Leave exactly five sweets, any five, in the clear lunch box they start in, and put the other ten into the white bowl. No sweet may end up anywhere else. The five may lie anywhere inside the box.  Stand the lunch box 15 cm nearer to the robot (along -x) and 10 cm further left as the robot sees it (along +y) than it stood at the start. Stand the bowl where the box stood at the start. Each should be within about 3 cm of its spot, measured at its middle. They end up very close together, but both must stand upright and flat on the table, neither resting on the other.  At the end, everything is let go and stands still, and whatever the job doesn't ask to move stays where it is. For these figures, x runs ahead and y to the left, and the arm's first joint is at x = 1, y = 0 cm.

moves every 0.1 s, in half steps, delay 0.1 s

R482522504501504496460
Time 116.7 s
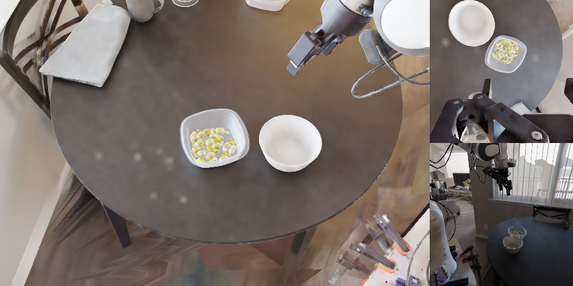C558 R545660391472596507426483435086e650583305

R467544508504506491460
R450564514505510488461
R439578521508512484472
R436582526510514483482
R451558526507512488492
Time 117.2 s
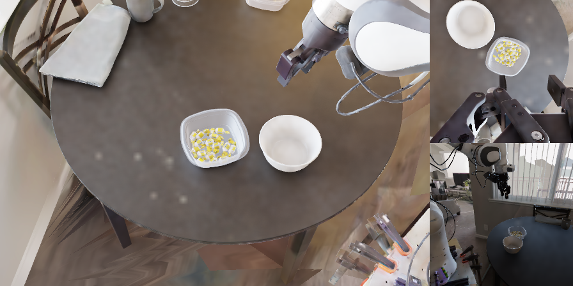C558 R537672390479597511422490438046e643581310

R450552531507512488500
R449552535509514487500
R441560537509514486500
R450548531507512488500
R445552530505512488500
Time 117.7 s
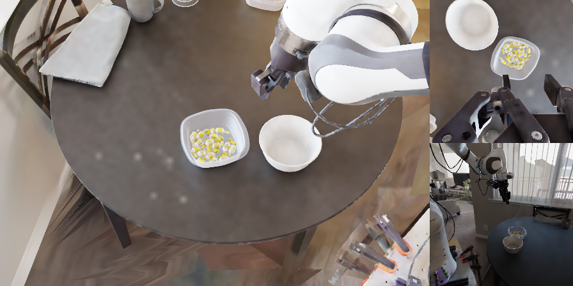C558 R530682392487598515419498442046e632580318

R442556532507512488500
R434564534509514487500
R445550530508512490500
R441554530506512490500
R440556533508512490500
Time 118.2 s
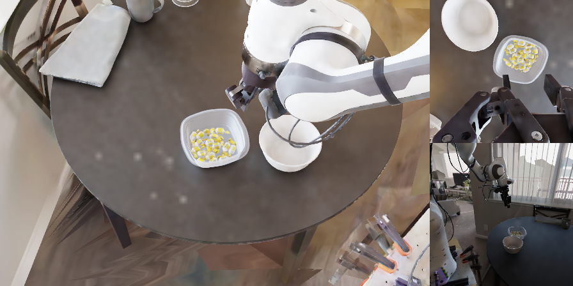C558 R521693395496598519415507448046e619583329

R434564532507514488500
R446550525506510490500
R444554524505512488500
R442558524507512486500
R436564524508514484500
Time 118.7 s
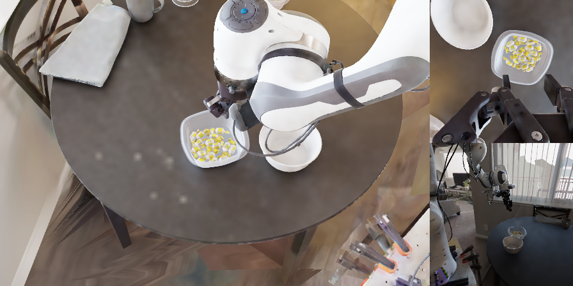C558 R513703397503597523413513452046e608587337

R447550519505512488500
R444554524505512488500
R445556528509514486500
R440564531510514483500
R449550527509512486500
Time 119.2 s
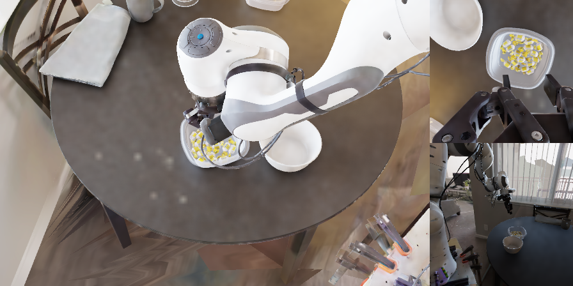C558 R504714399511596525412521458046e596595345

R445556528509512486500
R444558532509512486500
R436564534511514485500
R447550529509512487500
R445554528511512487500
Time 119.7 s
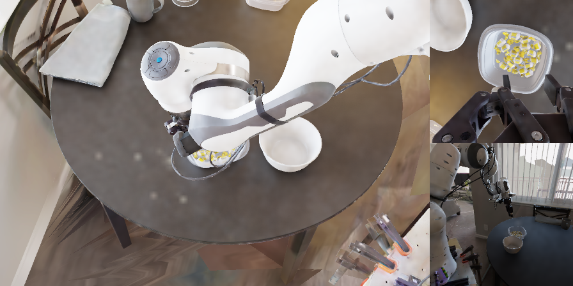C558 R495726400520594526411529464046e583607350

R443558530511512485500
R440560531513514485500
R447550527511512487500
R449548527510510489500
R455540527510508489500
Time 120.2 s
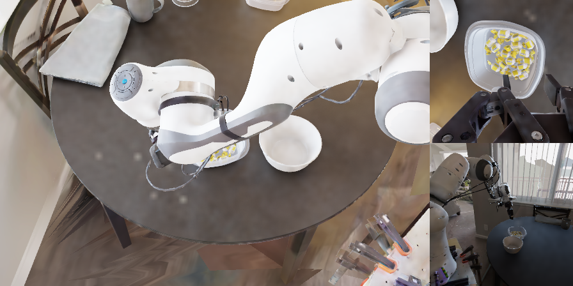C558 R488737402528592528412536470046e572622351

R459532528510508491500
R465526525510508491500
R468520522508508492500
R474516521509506494500
R476512518507506494500
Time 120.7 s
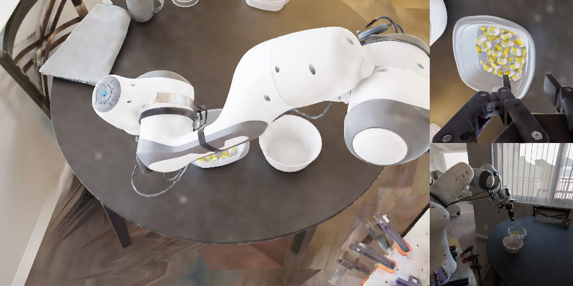C558 R482743404533590529413541473046e566635351

R479510517507506494500
R481510517507506494500
R481510515507504494500
R487508513505504497500
R490502511
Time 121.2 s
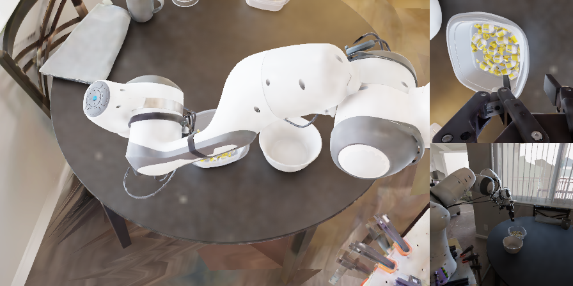C558 R480746405535589530413543476046e563642351

R494498510
R496492509
R498492509
R500492508
R499496506
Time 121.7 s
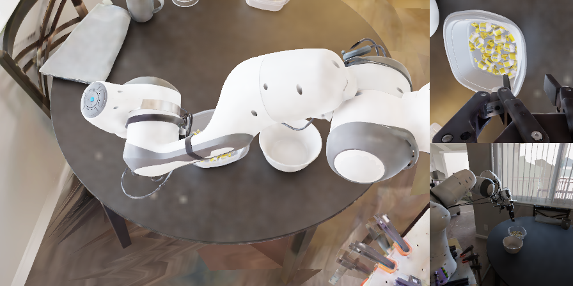C558 R479745406536588530413543477046e562644350

R499498504
hold
hold
hold
hold
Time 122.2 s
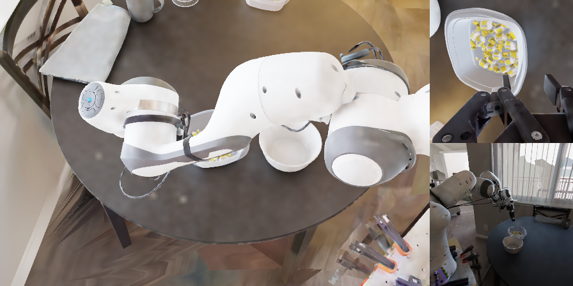C558 R479745406537588531413544478046e562646350

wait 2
R504522507502498501500
R508544515506496501500
R513562521506496501500
R514568523505498503500
R513564521505498503500
R508542515503500505500
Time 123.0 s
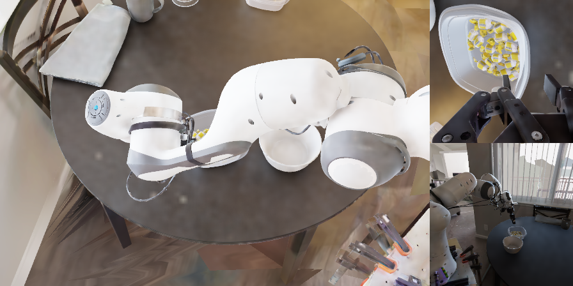C558 R482754409538587533414546477046e561649351

R505532511503500505500
R504526509501500506500
R507524511
R507524511
R507526511
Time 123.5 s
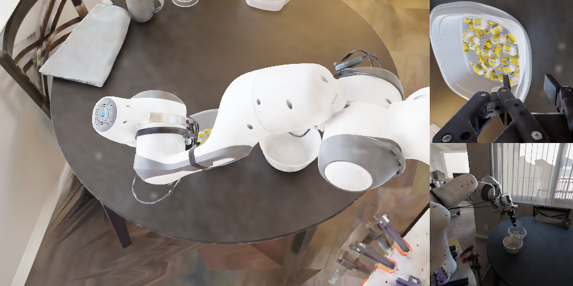C558 R483759411538586534414546477046e561652351

R507526511
R507526511
R506522509
R504518507
R503512505
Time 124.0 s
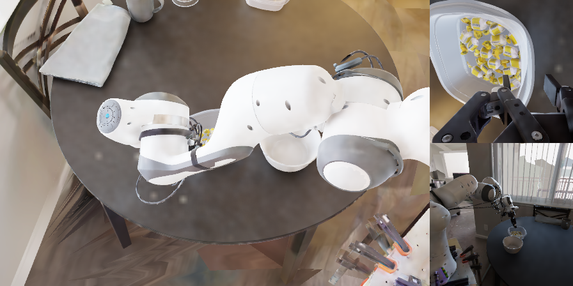C558 R484761412538586534414546477046e561653352

R501508504
R500508502
R500508502
R500506502
R502504501
hold
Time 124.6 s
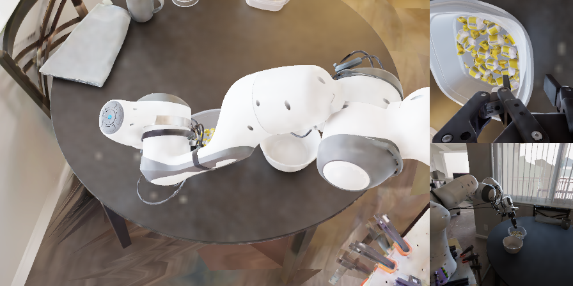C558 R484763413536587534413545478046e562653352

R503496497
R501492496
R501492494
R499494494
hold
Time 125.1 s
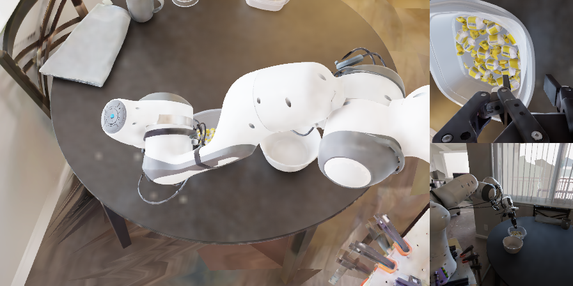C558 R484762413535587534413544478046e562652353

hold
R502504501
R502502501
hold
hold
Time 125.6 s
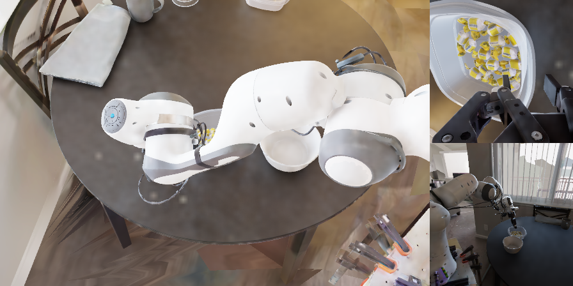C558 R485762413536587534413544478046e562651353

hold
R498502500500500500460
R498500500500500500460
R498500500500500500460
R498500500500500500467
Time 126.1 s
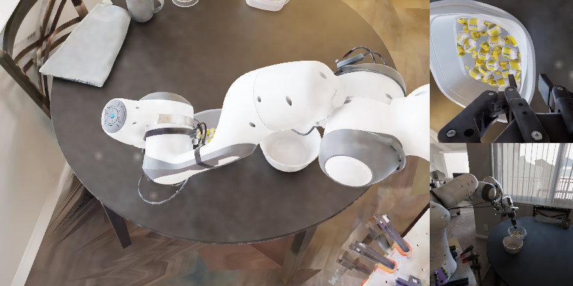C558 R485762412536587534413544478023e562651353

R498500500500500500477
R498502500500500500486
R498502500500500500487
R498502500500500500487
R498502500
R498502500
R498502500
R498502500
R498502500
R498502500
R498502500
R500502500
R500480498
R501458494
R506450466
R514444439
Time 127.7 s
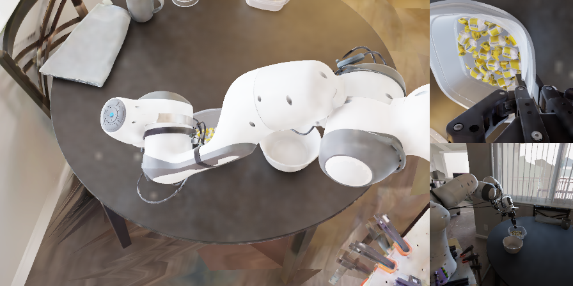C558 R483760411534588534412543477013e562649352

R522452437
R531462423
R539472413
R543480403
R538482425
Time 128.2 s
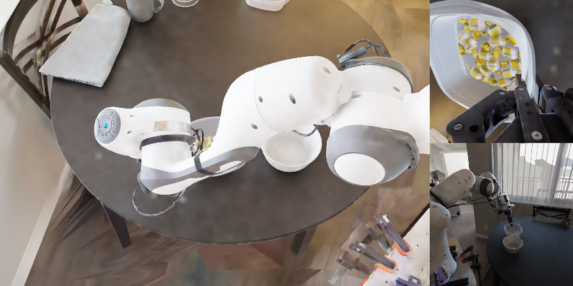C558 R484757399535587533413544477013e562642348

R538482425
R539482423
R541482412
R537482431
R536482428
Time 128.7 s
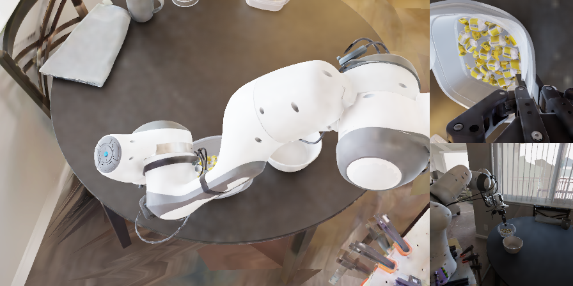C558 R486757384536587533413544477013e562635343

R538484425
R535484438
R534486443
R533486447
R530488464
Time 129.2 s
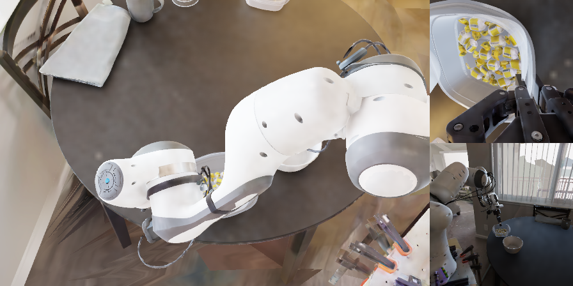C558 R488757372536587534414545477013e563631339

R529494468
R528500473
R526500479
R523504484
R520506489
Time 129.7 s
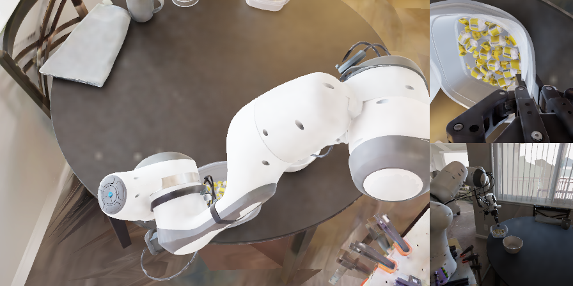C558 R490759368536587534414545477013e563631338

R519510493
R518512496
R516516496
R514518499
R512516499
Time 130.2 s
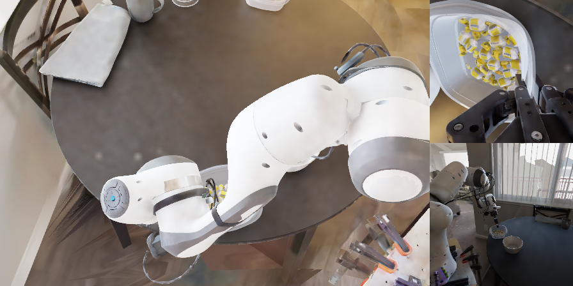C558 R491761367536587534413545477013e562631338

R513510501
R511506502
R511506502
R511506502
R511506502
R511506502
R511506502
R511506502
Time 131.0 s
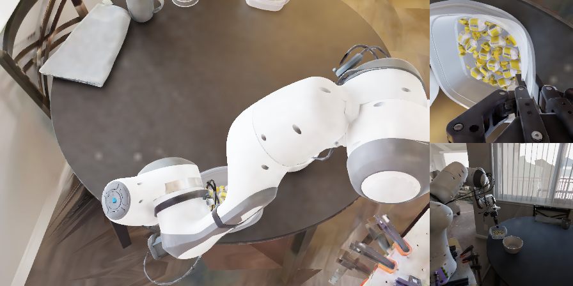C558 R491762367536587534413544477013e562631337

R511504502
R511504502
R511504502
R511504502500502500531
R511504502500502500531
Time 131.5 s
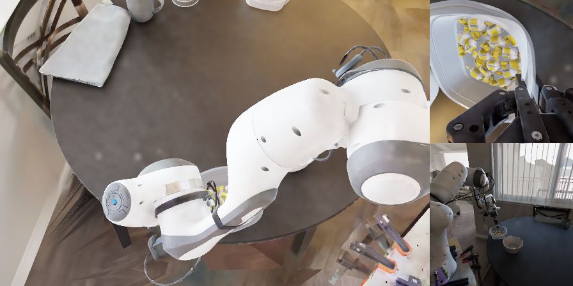C558 R491762367536587534413545477013e562631337

R511504502500502500531
R506498501498500500521
R500492498498500500511
R497488497
R499488496
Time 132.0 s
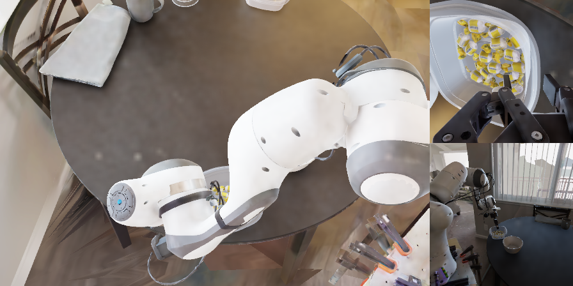C558 R492764367535587534413544478044e562631337

R499490496
R501492498
R504496499
R504498499
R504500499
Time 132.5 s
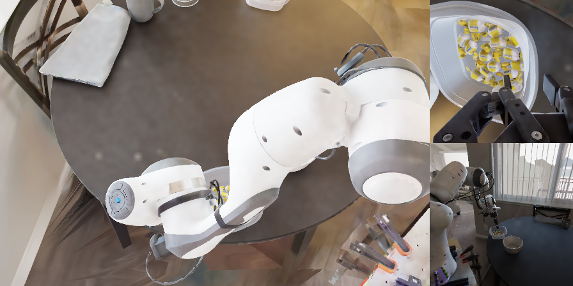C558 R492763367535587534413543478044e562630337

hold
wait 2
R492476492
R484454483
R471424472
R463404466
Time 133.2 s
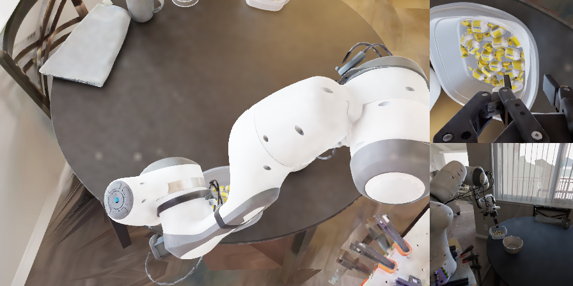C558 R491759365535587534413544478044e564628336

R489406482496492499500
R519416502492486500500
R554448528489482498500
R580476542487480499500
R588496549486478501500
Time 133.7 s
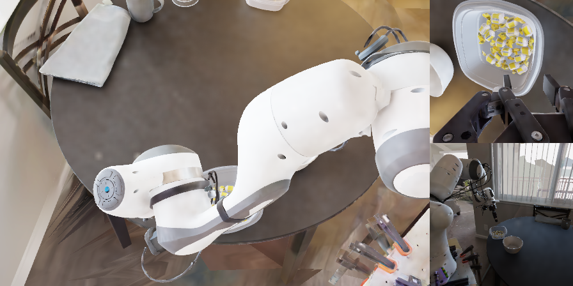C558 R493744366534588533416545469044e569618335

R590504550486476503500
R590502548487476505500
R585498547489474505500
R583494548489474505500
R582494548489472505500
